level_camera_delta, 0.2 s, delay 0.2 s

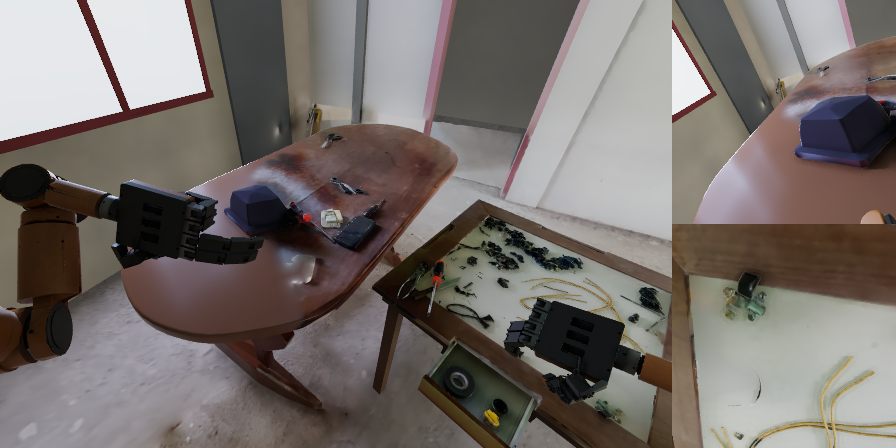R 489 679 354, 25 97 4, 19 -1 -98, 66, tips -94 -71 151, -115 -140 154, -90 -157 152, -37 -90 42, -19 -109 35. L -307 434 544, 2 53 85, 95 -27 15, 151, tips -94 46 167, -183 208 115, -160 232 110, -37 91 42, -19 109 35. Base. Camera 740, 1 60 80, 100 -1 0

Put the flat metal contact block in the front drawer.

R523494504505501502499t500500500i500500500m500500500r500500500l500500500 L500500500500500500500t500500500i500500501m500500500r500500500 B500500500
